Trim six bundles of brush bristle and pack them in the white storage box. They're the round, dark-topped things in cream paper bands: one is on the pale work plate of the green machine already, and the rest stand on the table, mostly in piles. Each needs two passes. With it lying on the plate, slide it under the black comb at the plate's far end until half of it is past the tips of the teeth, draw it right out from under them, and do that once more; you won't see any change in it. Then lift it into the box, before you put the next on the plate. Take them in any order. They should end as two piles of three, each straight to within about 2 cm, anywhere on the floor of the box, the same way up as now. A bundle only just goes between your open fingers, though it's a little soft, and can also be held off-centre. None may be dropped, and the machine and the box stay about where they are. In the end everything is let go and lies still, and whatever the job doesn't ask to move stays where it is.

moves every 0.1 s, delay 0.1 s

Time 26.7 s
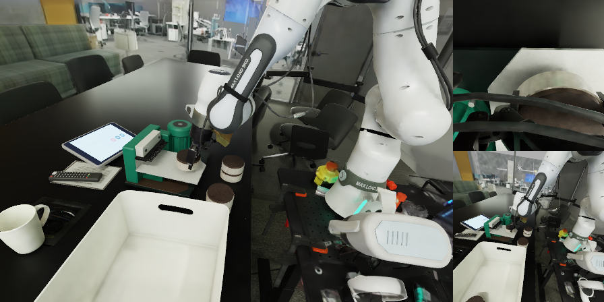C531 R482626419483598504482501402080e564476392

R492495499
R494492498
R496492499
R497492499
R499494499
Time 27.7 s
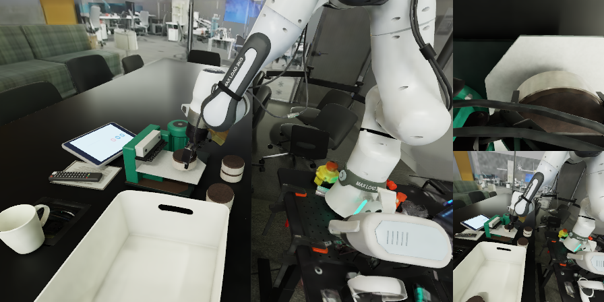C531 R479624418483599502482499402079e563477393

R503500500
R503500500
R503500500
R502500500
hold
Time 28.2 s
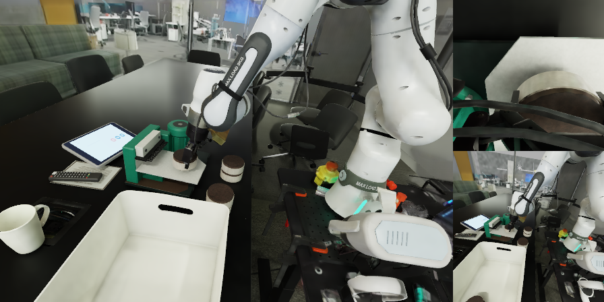C531 R480624418483599502482499402079e563477393

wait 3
R493507502
R487515503501500499490
R477519505500500498490
R467524507
R454522509
R444518511
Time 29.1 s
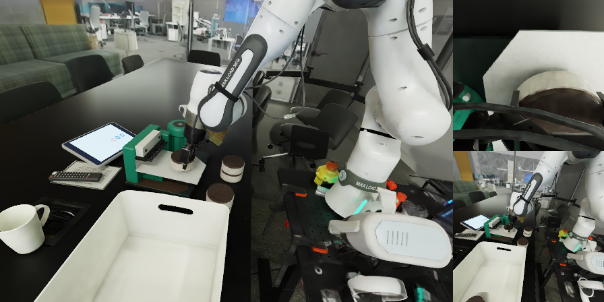C531 R476626419484599502482499402079e561479393

R439515512
R437512512
R447511510502501500490
R457511508502502501490
R468510506503502501490
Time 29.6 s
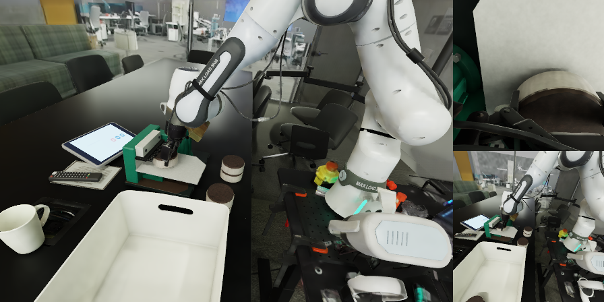C531 R458627422483599501483498401079e553487394

R477509505
R497508501
R515508498
R534507495
R550506492
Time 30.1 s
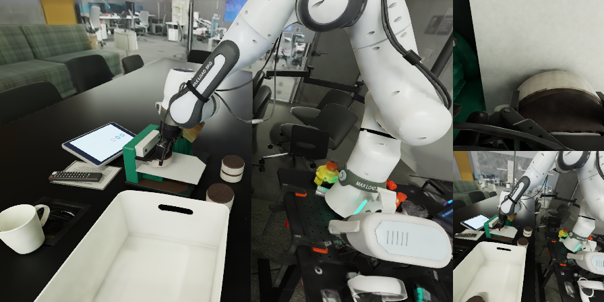C531 R456627423482598502483499402079e552489394

R563505489
R570505486
R562506486500500497490
R552508487499500496490
R523509492499499496490
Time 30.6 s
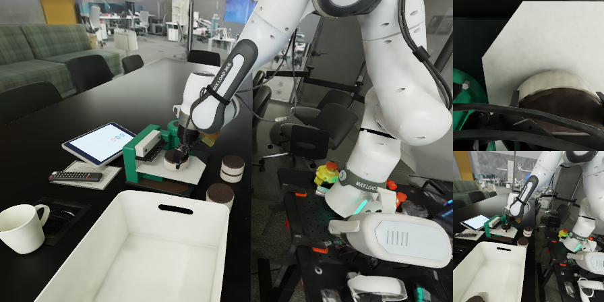C531 R473628420483598503481500402079e558482393

R498511498
R472511503
R453511506
R438511510
R431512512
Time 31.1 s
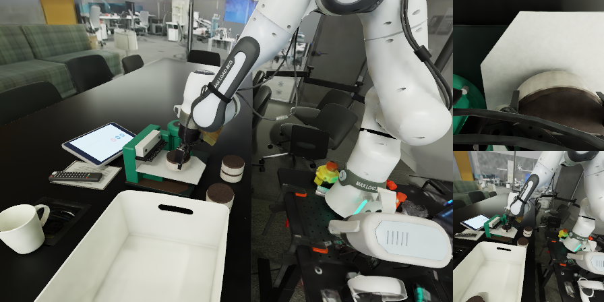C531 R471627420485599502482499402079e558482393

R442513512501500500490
R449510511503501503490
R448508512504501507490
R456508510504501506490
R482508504503502504490
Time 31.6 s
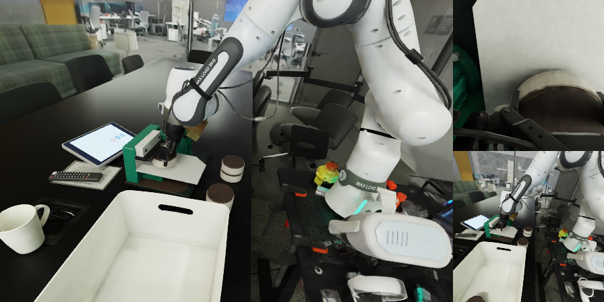C531 R459627422486599501483498401079e553488394

R505507500502502502490
R527507495502502502490
R544506492
R560506488
R568506486
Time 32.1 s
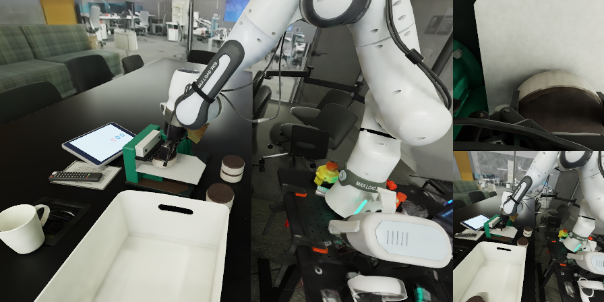C531 R461628422482598503483500402079e554487394

R561504486
R551503488
R536498490
R524493493
R513490495
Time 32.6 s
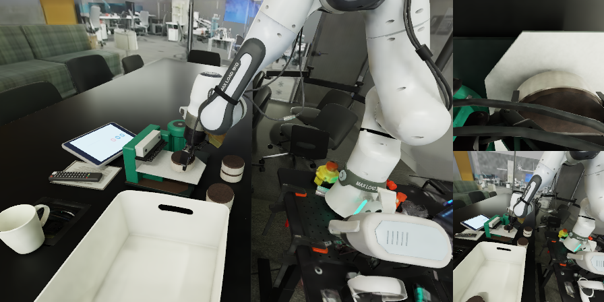C531 R478627419484599503481500402079e561479393

R505488497
R501491498
R500495498
R500498498
hold
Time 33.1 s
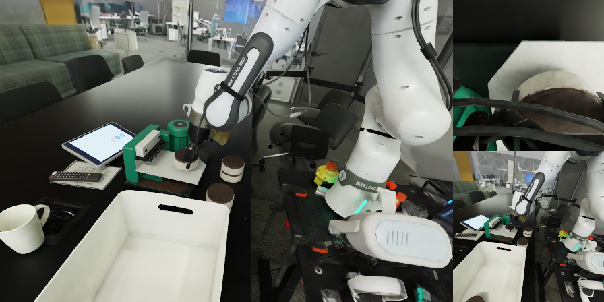C531 R481624419483599503481500402079e564476393

hold
hold
hold
hold
hold
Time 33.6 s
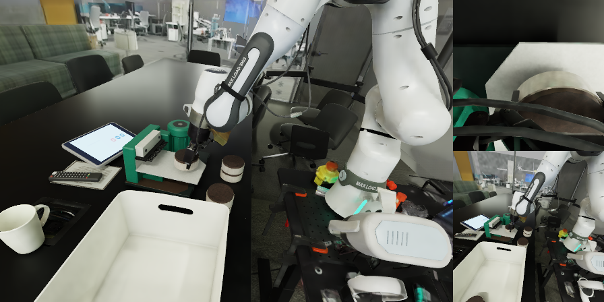C531 R481624418483599503482499402079e564476392

hold
hold
hold
hold
hold
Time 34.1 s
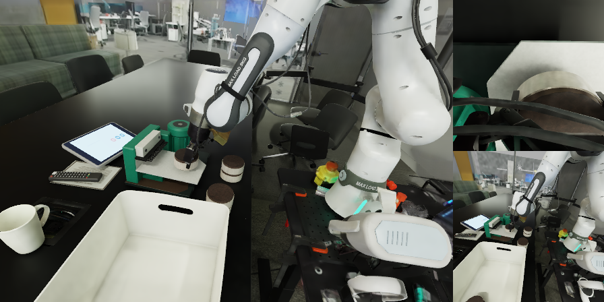C531 R481624418483598503482500402079e565475392

R500494497
R500486494
R498472478
R497460462500500499490
R498450441500499498490
R499445428
R500447420499499497490
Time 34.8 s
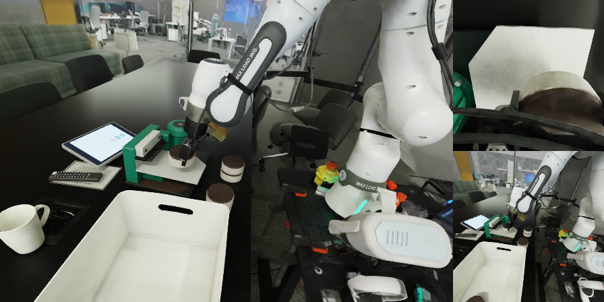C531 R477614408481598504484501401079e570472388

R501452417
R501461417499500497490
R500468417
R498476416500500497490
R494481414
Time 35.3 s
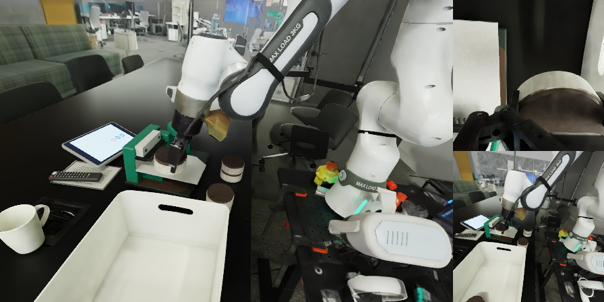C531 R475598374481598502488499401079e581465378

R491491413501500497490
R488500412
R487521417501501497490
R485540423501501497490
R485565438502501497490
